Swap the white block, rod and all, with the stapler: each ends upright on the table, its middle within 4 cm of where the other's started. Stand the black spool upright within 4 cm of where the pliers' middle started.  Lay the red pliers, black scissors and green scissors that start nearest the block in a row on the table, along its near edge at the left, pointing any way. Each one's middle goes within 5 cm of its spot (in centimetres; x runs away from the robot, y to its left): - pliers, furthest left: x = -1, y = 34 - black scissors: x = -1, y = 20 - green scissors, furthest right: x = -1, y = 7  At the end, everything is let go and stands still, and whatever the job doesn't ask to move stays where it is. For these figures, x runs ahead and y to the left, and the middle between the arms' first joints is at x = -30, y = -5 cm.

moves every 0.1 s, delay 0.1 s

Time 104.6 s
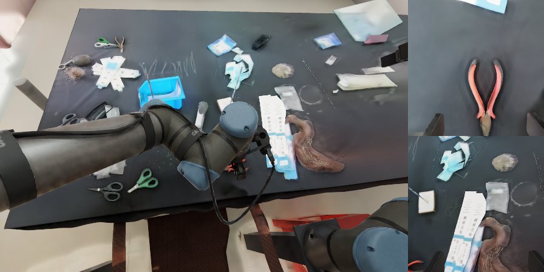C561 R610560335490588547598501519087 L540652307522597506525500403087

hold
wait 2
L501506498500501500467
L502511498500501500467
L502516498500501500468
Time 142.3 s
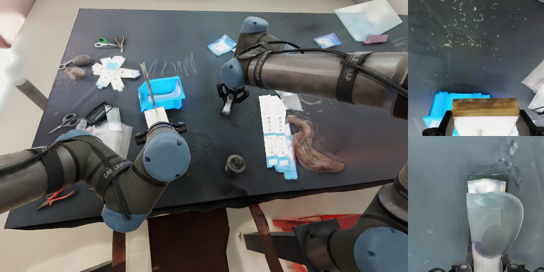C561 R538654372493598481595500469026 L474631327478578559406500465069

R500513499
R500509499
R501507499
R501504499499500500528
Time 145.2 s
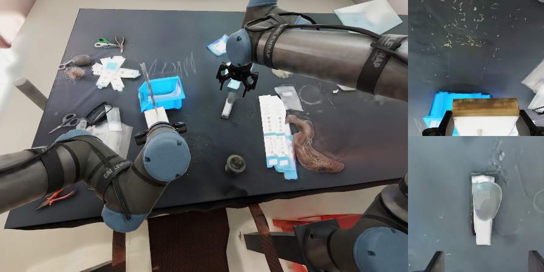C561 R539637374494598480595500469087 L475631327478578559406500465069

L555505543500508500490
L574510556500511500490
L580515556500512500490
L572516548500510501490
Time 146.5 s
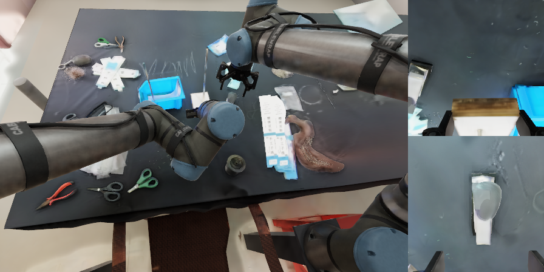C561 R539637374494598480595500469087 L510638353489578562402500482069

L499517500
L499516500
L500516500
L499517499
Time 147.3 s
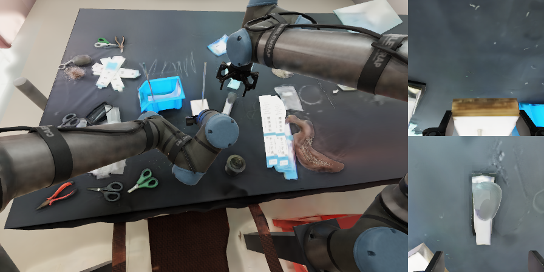C561 R539637374494598480595500469087 L510649353489578562402501482069

L500517500
L500517499
L499516499
L499516499
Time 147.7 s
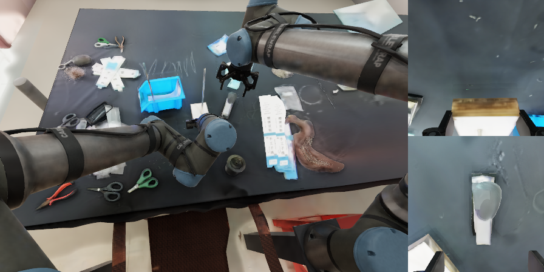C561 R539637374494598480595500469087 L510654353489578562402501482069

L500516499
L500515499
L500513499
L500508500
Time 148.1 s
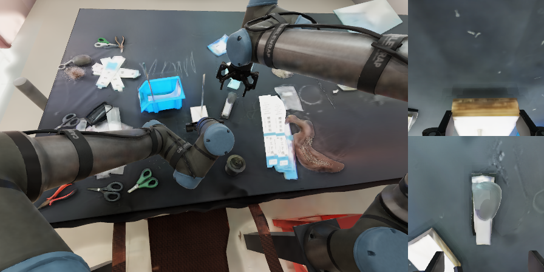C561 R539637374494598480595500469087 L510660353489578562402501482069

L500506499
L500503500500500501516
L500503499500500501516
L500502499500500501516
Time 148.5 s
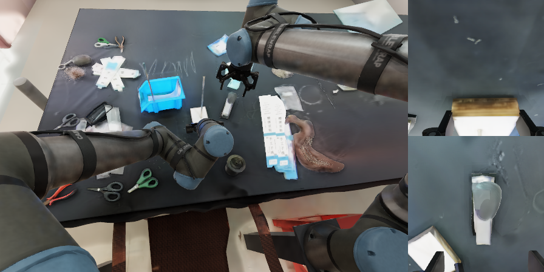C561 R539637374494598480595500469087 L510662353489578562402500482074

L500501499500501500507
L500497496
L501493492
L501487490
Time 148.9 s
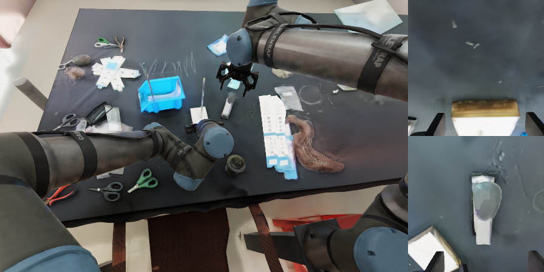C561 R539637374494598480595500469087 L510662352489578562401500483085

L502486490
L502486491
L502486491
L502485492
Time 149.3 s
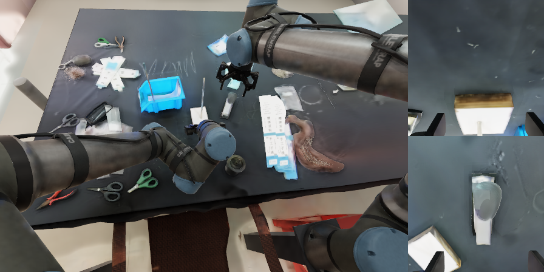C561 R539637374494598480595500469087 L511658349489578562401500483085

L501484492
L501484494
L501484494
L501484496
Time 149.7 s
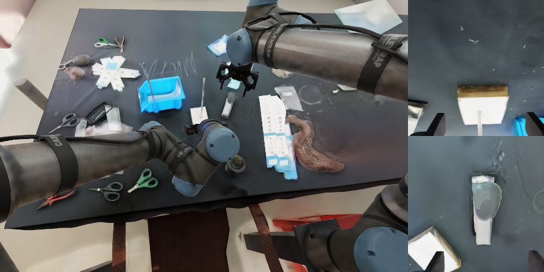C561 R539637374494598480595500469087 L511653346489578562401500483085

L501483496
L501483496
L501483496
L500483496
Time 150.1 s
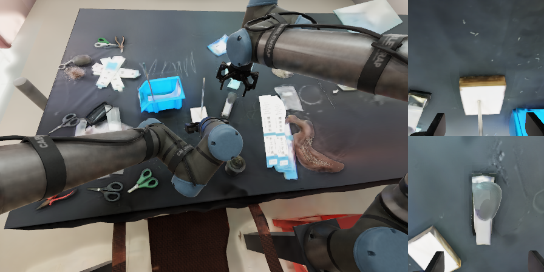C561 R539637374494598480595500469087 L512647345489578562401500483085

L500483496
L500488497
L501494499
L500498500
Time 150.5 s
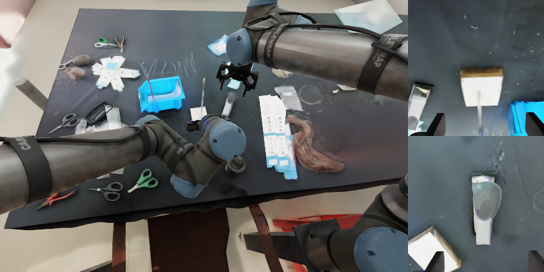C561 R539637374494598480595500469087 L512643344489578562401500483085

hold
hold
hold
hold
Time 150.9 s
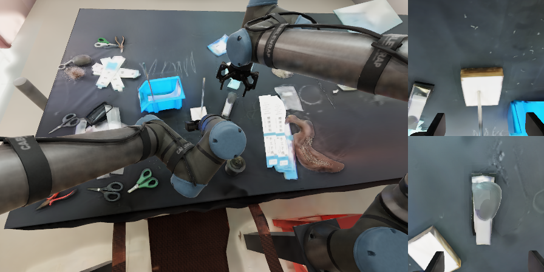C561 R539637374494598480595500469087 L512643344489578562401500483085

hold
hold
hold
hold
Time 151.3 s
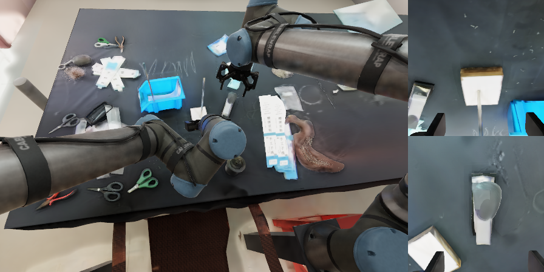C561 R539637374494598480595500469087 L512642344489578562401500483085

hold
hold
hold
hold
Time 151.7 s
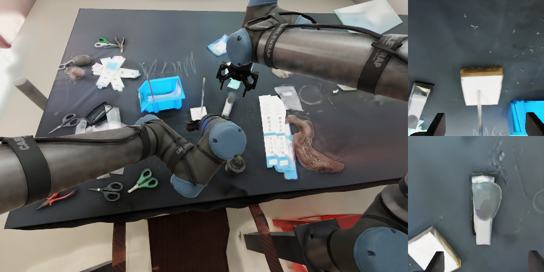C561 R539637374494598480595500469087 L512642344489578562401500483085

done
